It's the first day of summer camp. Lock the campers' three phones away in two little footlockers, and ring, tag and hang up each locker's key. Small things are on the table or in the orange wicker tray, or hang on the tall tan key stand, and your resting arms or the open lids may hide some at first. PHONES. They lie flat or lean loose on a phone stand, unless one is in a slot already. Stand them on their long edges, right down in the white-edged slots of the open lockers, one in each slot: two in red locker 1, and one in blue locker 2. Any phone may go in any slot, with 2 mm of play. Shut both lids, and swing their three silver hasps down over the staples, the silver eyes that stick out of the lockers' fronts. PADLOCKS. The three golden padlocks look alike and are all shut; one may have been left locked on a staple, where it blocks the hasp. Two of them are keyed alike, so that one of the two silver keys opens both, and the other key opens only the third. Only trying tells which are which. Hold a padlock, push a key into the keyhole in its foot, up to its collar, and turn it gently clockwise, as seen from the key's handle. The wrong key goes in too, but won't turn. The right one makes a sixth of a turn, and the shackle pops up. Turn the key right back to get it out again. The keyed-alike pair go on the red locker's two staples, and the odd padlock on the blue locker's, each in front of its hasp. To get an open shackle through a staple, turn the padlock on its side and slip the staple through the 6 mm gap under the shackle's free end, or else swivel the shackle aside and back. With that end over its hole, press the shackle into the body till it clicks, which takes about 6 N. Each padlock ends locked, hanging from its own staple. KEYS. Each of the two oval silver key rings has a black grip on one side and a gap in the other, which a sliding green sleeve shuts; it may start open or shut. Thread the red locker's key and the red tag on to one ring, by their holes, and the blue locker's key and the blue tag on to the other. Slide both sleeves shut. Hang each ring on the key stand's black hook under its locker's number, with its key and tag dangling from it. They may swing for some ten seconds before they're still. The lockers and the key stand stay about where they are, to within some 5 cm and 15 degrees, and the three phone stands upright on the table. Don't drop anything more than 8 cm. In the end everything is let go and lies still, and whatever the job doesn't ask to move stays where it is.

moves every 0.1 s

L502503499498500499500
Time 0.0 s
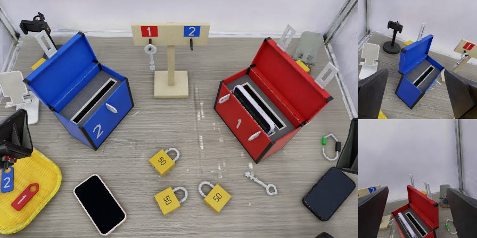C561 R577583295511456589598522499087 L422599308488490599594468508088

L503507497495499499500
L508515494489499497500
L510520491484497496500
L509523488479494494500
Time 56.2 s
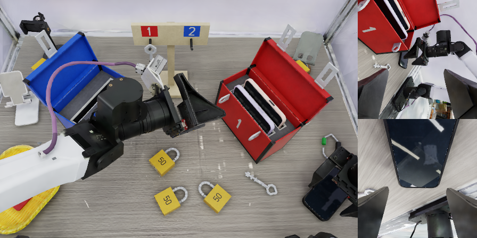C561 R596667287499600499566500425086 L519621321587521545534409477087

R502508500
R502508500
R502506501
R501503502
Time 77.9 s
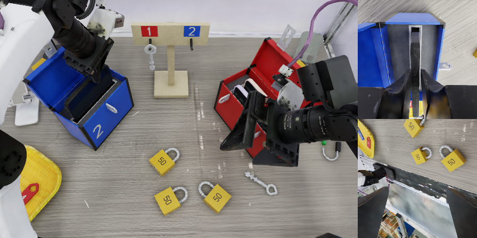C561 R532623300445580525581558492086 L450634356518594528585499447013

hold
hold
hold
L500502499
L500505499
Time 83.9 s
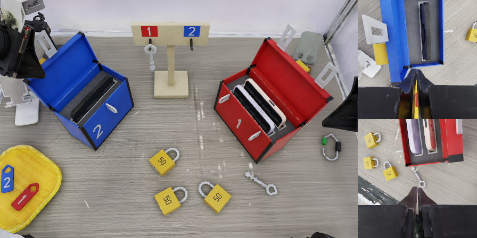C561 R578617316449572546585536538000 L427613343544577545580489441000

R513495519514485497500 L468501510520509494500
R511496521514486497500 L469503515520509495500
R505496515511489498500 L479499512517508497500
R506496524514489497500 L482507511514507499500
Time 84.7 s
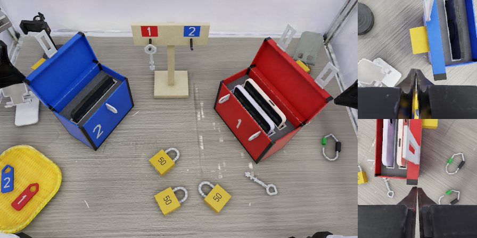C561 R588617331451567555581513557000 L412624348551565556576496435000

R499502537516490494500 L508511501505502499500
R496514531513491496500 L516497494506500500500
R493526523509492497500 L523481491508497500500
R486529511505494499500 L532476484507493500500
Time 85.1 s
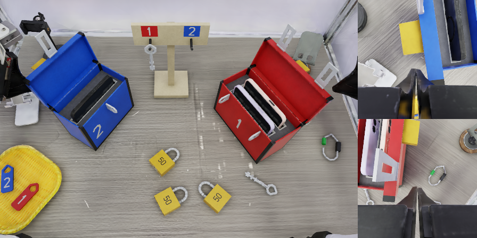C561 R590619339453564561580501560000 L415629347552565556576496435000

R478525502503496501500 L533476482505489500500
R471509493503500501500 L532484482503484500500
R466497486503504501500 L530492482501481499500
R463488482503509500500 L528500482500479498500
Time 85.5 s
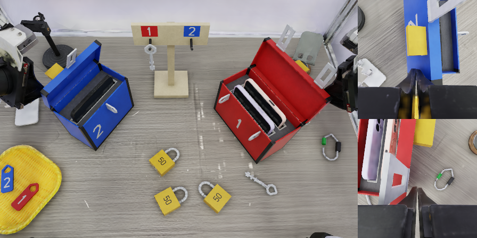C561 R584626338452564560579501562000 L425625341545563564581501442000

R463489481503513501500 L528505482500478497500
R462499480500516503500 L524511484500477497500
R464507480498518504500 L520515487500475498500
R468514482497520504500 L513517492501476499500
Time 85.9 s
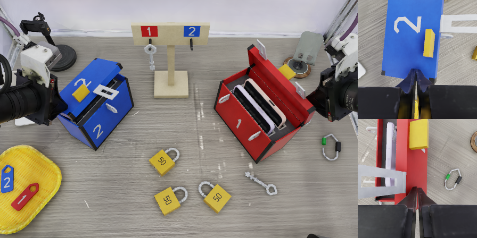C561 R572622332462561569586496551000 L437630333534564569590499456000

R471518484497521504500 L508517496502476499500
R474524485497522504500 L501515500503479499500
R477528486498522504500 L498511502504482499500
R484530490498521503500 L496506504505486500500
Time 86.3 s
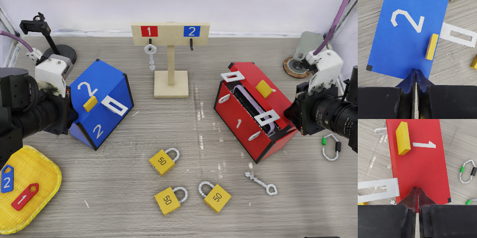C561 R562628326472562573593498538000 L440636331524563573595499470000

R490529493499520503500 L496509502503489500500
R496524497500517502500 L495503500501492501500
R499522499501515501500 L495496498499493501500
R500517500501511501500 L500488498500492501500
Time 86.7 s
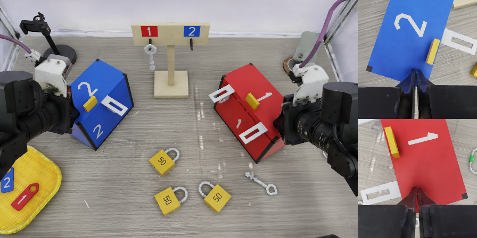C561 R559634324480563575596500526000 L441635332521561577597499475000

R500513500502509500500 L504480500503490501500
R500500500502506500500 L513478504509486501500
R500492498501504500500 L518478509515481500500
R497485496503506500500 L520480513520476499500
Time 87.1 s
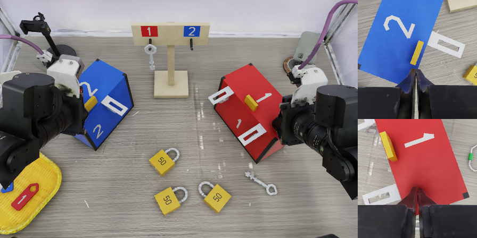C561 R559636325484562577598500520000 L446634331516560578598501480000

R494479494507509500500 L518481517524472498500
R489480491512514499500 L514484519525469498500
R489486488515518500500 L513483521525468498500
R491492489517523500500 L510485519524470497500
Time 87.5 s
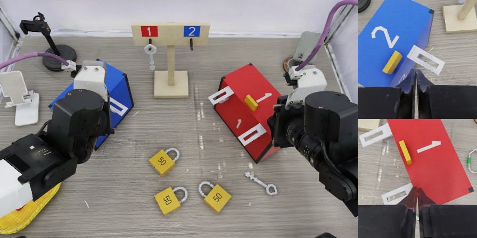C561 R553629322489553584599498514000 L458633334499544590600505499000

R496500491518526500500 L506487517523472496500
R499500493519529500500 L497492512519478496500
R501497494520529500500 L492497508514483496500
R506495498517525501500 L489496505510488496500
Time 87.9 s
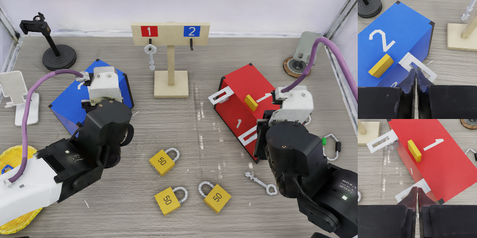C561 R547629318503540592600497498000 L461635337486532594599504514000

R509500499514523501500 L492492504508491496500
R510506499511520500500 L493492503506493497500
R507510496510517499500 L494493502505494498500
R505510496507512499500 L494496501504495499500
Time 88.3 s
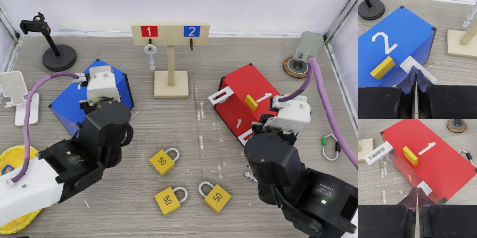C561 R546629318516531594599499483000 L460633338483529594599501517000

R507510497505509499500 L494497500503495500500
R509510498504508499500 L495498500502496500500
R507514497503506498500 L497498500
R506517497502504497500
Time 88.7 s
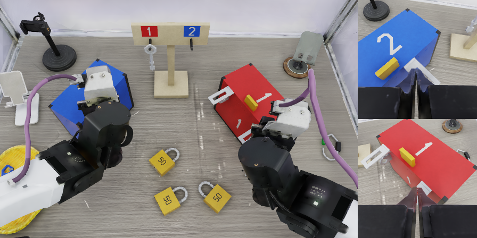C561 R547630319521528594598502478000 L459633338480527594598500521000

R505514497501503497500
R505510497501503497500
R504507497500503497500
R505508497500503497500
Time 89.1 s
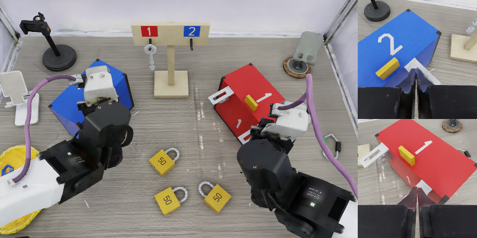C561 R547631319521527594597502477000 L458633338479527594598500522000

R504508497500502496500
R505507496500502496500
R504507497500502496500
R504506497500501497500
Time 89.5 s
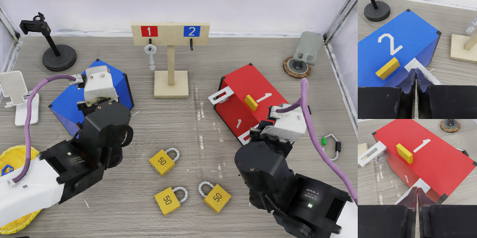C561 R548632318523527594597500476000 L458633338479527594598500522000

R503504499
R501502499
hold
R499498500
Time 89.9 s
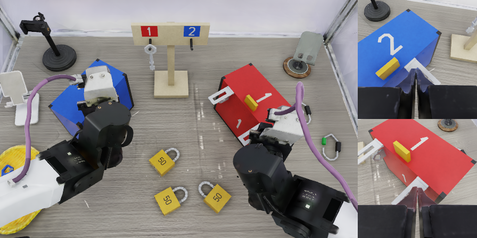C561 R549633318524526593597499475000 L458633338479527594598500522000

hold
hold
R500505500 L501506500
R499511500 L501512500
R499521499 L501522500
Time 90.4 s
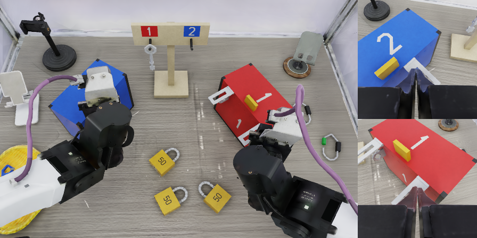C561 R549635318524526594597499476000 L459634338479527594598500522000

R498526499 L500529499
R498521500 L500523500
R499519502 L499519501
R500516503 L498515503
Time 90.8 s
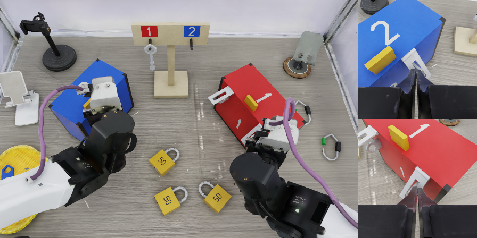C561 R549641317524526594597499476000 L459641338479528594598501521000

R500514503 L497513503
R503511505 L494511504
R505506506 L492506506
R507505508 L489503507
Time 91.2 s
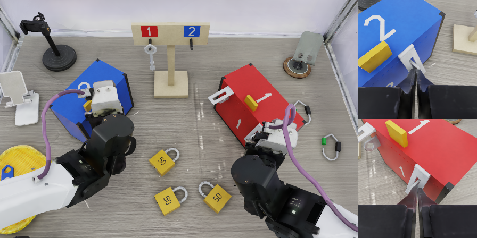C561 R549643318524525594597501475000 L459644338481527594598499520000

R507504507 L488502507
R506503507 L489501508
R505502507498498500500 L489501508
R504502507498497500500 L490500508
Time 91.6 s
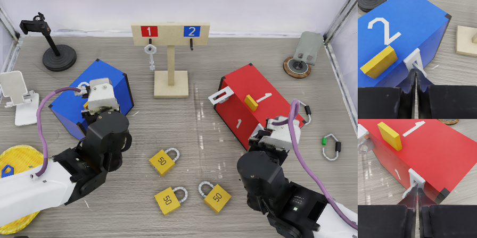C561 R551644320525525594597500474000 L457645340480528594598500520000

R503501505 L492500506
R502501503 L494499505
R502501502 L496499504
R502501502 L496499504
